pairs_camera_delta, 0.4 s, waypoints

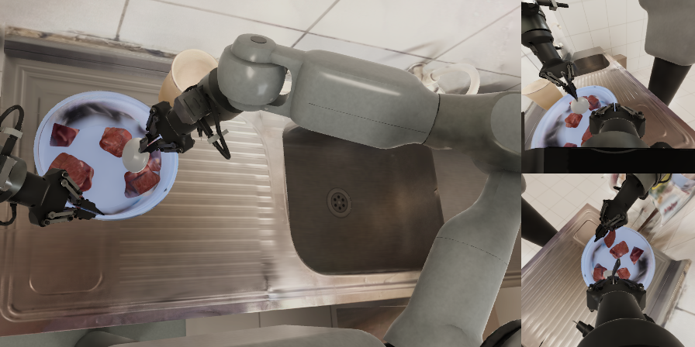R -216 -44 832, -67 33 67, -54 -83 -13, 6. L -279 72 782, 47 35 81, -26 93 -25, 5. Camera 1020, 46 -25 -85

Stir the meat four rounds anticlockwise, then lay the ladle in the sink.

R: position x=-2 y=-22 z=+10 rotation rx=+2.5 ry=-7.1 rz=+2.6 grip=-6 | L: position x=+0 y=-2 z=+0 rotation rx=+0.3 ry=-0.1 rz=+0.0 grip=-5
